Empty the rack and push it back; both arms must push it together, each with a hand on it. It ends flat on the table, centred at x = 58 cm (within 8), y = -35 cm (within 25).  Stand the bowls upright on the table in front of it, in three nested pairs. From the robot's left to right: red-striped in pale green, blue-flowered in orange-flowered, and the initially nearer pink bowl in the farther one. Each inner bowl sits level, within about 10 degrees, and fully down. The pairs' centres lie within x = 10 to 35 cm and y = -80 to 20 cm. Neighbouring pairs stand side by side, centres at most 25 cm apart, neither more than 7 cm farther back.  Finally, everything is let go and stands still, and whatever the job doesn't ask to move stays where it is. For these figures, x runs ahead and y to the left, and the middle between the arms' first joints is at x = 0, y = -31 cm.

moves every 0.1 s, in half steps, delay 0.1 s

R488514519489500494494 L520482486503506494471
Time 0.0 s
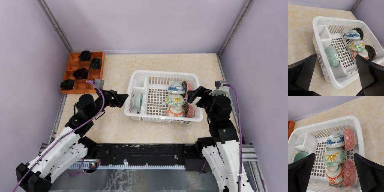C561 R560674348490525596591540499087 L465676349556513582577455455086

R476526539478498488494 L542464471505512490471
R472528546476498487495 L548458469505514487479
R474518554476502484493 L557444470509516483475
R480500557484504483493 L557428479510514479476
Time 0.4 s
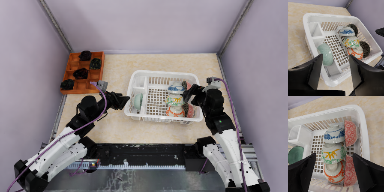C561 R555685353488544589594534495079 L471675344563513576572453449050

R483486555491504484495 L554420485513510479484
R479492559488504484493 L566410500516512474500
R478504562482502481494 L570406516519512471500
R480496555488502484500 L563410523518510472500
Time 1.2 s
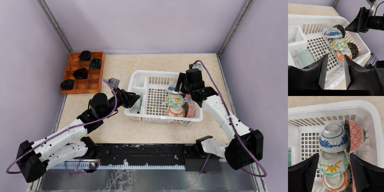C561 R547694371497567574598517489069 L485672345571508570563448442034

R486514538482500481500 L507430496515504483500
R485510545482498481500 L507434496513504485500
R486504532488498484500 L506442495512504486500
R494502522489498486500 L504464496507502490500
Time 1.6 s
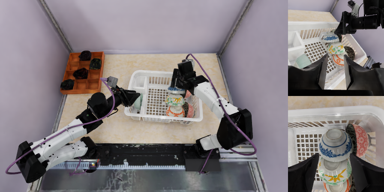C561 R544699377501576566599509488069 L486665345571500570560448439034

R498498518490498487500 L503486497
R497498523492498488500 L501504499
R498502521492498488500 L501508501
R500500517493498490500 L501510501
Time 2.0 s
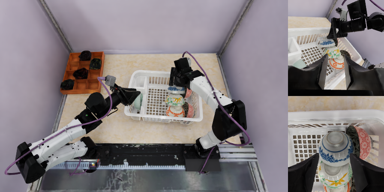C561 R543702379503579561599505488069 L486662344572496569558447438034

R500496517495498489500 L501510501
R498492518496498490500 L501510501
R499494520496498490500 L500510503
R501492516497498491500 L500508503
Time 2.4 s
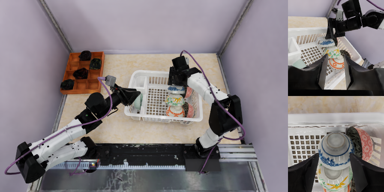C561 R543704382505582557599502488069 L486662344572497569558447437034

R501490510500500492500 L499508501
R503484506502500493500 L499506501
R501482507503500494500 L499506501
R501482507503500494500 L499504501
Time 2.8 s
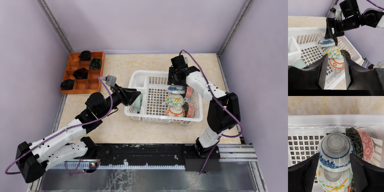C561 R543705382506583555599501488069 L487662344572497569558447438034

R501482510503500494500 L499504501
R500484508503498494500 L499504501
R500492503 L499504501
L499504501
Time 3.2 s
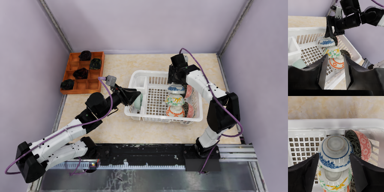C561 R543702383507582557599499488069 L487662344572497569558447438034

L500504500
L500504500
L499504501
hold
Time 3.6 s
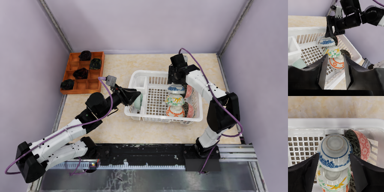C561 R543702383508582557599498489069 L487663344572498569558447438034

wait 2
R502524514503502500500
R505546528506502500500
R505556534506500500500
R509558530506502500500
R511542526506502500500
R511528523508502500500
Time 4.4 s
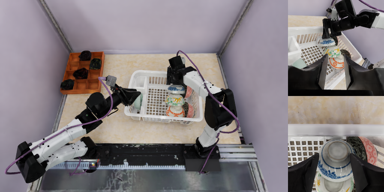C561 R542710386508581557599497490069 L487663344572498569558447438034

R511520517507502502500
R512520510
R513516507
R513516505
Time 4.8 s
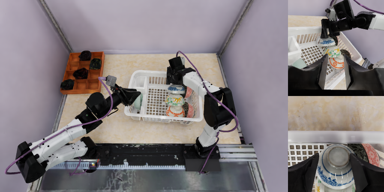C561 R542711389508580560600498490069 L487663344572498569558447438034

R513516502
R511516500
R513516499
R513516499
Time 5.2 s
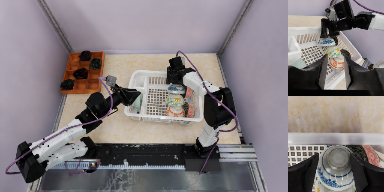C561 R542711389507579560599498490069 L487663344572498569558447438034

R510514499499502501484
R504508502500502500484
R499502501500500500488
R494502500
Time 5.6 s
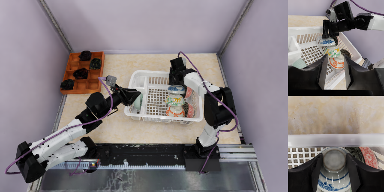C561 R545713389509580560599497488053 L487663344572498569558447438034

hold
hold
hold
R497498497499500501460
R496498498500500500460
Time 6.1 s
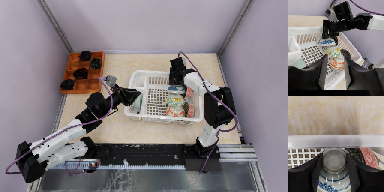C561 R545713389509579560599497488048 L487663344572498569558447438034

R497500497499498501460
R497500497499498501460
R496500496499498501460
R497500497
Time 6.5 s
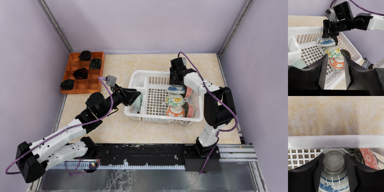C561 R545713389509579560599497488048 L487663344572498569558447438034

R497500497
R493482498
R490466501
R484432504
R479404506
R473390504500510511490
R469390499498520524490
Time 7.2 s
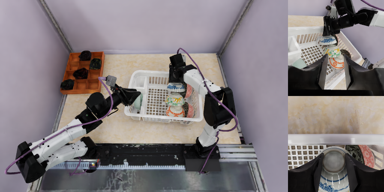C561 R541703390507580559599499490048 L487663344572498569558447438034

R462404486495528532490
R454416478492532538490
R440428469490534539490
R432432466490534542490
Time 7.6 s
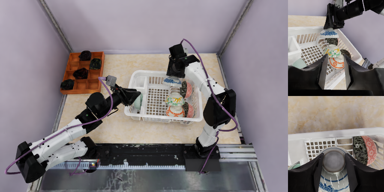C561 R535691388501583556597514478048 L487663344572498569558447438034

R427434464490536542490
R426434465492536544490
R427434467493538545490
R425436467493538545490
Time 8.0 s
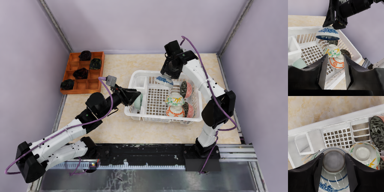C561 R524683382493586551588529464048 L487663344572498569558447438034

R422438467493538545490
R420434468494540547490
R443444480499530537490
R448446483499530534490
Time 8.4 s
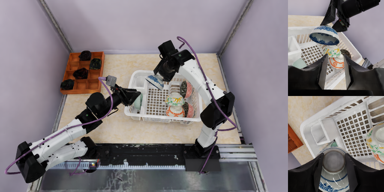C561 R513679376485587547576541449048 L487663344572498569558447438034

R455446487502528531490
R452440487503528533490
R462442492506520527490
R468440495508518526490
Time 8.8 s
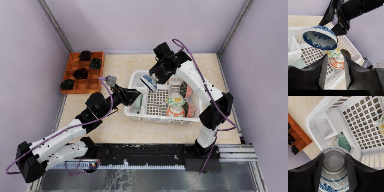C561 R507678373481587545566545440048 L487663344572498569558447438034

R473438498509518524490
R475438496511516523490
R473436495511514523490
R477436497512512522490
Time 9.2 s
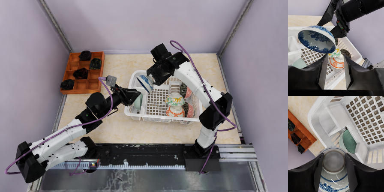C561 R503677371479587544560547435048 L487663344572498569558447438034

R479434498512512522490
R480434499514512520490
R479432498515512522490
R484432501515508519490
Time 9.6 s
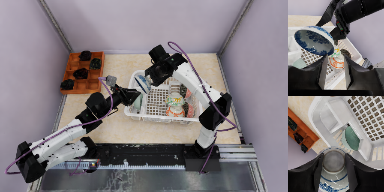C561 R501677370478587543556548432048 L487663344572498569558447438034

R490434504516508517490
R494436508517506515490
R497438508517506515490
R497438508517504515490
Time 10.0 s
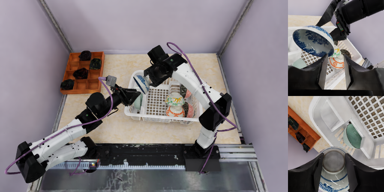C561 R500676370477587543554548431048 L487663344572498569558447438034

R497438508517504515490
R497442508515504513490
R495456510512502510490
R495478510508502506490
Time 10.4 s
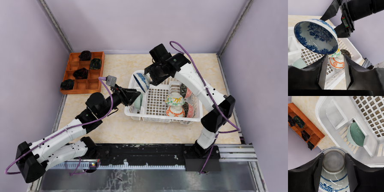C561 R500669370473583549550556433048 L487663344572498569558447438034

R496500507
R498510504
R500512503
R501512501
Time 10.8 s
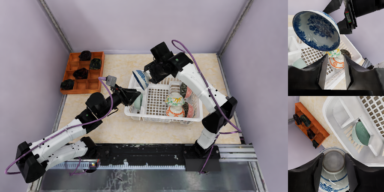C561 R499667371472581551549558434048 L487663344572498569558447438034

R500512500
R501512501
R500512500
R500512500
R500512500
R500512500
R500512500
R500512500
R500510500
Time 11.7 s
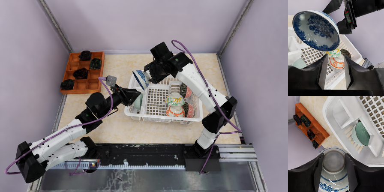C561 R500668371472581551549558434048 L487663344572498569558447438034

R500508500
R500504500
hold
hold
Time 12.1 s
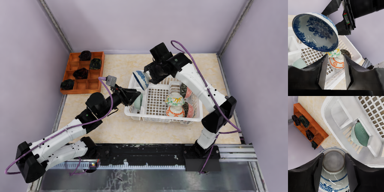C561 R499669371473582550549557434048 L487663344572498569558447438034

hold
L521498516
L540494534501498499500
L547490541
L546472539506496495500
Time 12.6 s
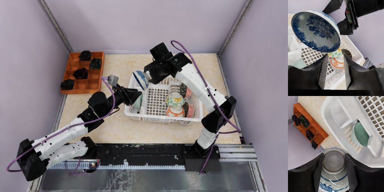C561 R499669371473582550549557434048 L490669348572503569560447440034

L532448528512496489500
L521420519517496484500
L515422516516496482500
L512438513513498488500
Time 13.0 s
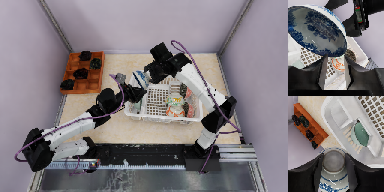C561 R499669371473582550549557434048 L494669351571503570561447441034

L511448509510498490483
L508450506509500492483
L505450506509498492488
L503456509509498492500
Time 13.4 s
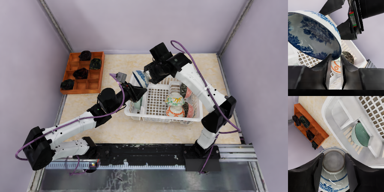C561 R499669371473582551549557434048 L495668351572501570560447440018

L504456507509498492500
L501462507507498493500
L500474506504498496482
L500488503503498497482
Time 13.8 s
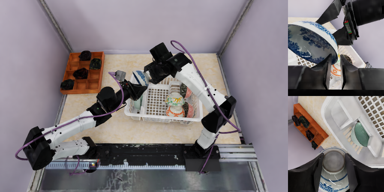C561 R499669371473582550549557434048 L496663352571497570559447439009

L500498500500500500491
R496496498
R496496498
R496496498
R497496500500498500520
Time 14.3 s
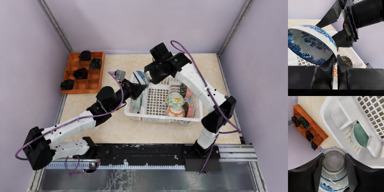C561 R500669371474582551549556434048 L495663352570497571559448439005

R497498500500498500520
R497498500500498500519
L501494499
L500492497
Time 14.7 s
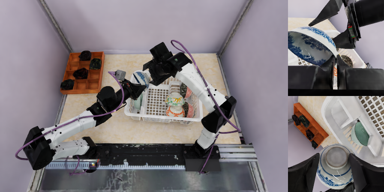C561 R499668371473582550549557434066 L495663352570498571560447440004

L500492497
L500492497
R518492505 L471496492498502510497
R537480509 L442500486492502521497
R544476511 L431500480491504525497
R558492511496498487500 L420508479488504531497
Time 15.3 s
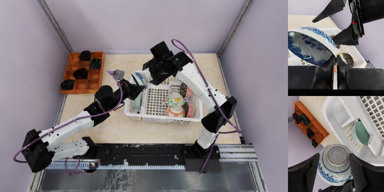C561 R500665372471581551549559436066 L489663352570504571563448442004

R566512506492492474500 L420526479485508536497
R561524500490490469500 L430546481482508539497
R562542493487488463500 L426560480480510543497
R565556485486488459500 L426562474479512545497
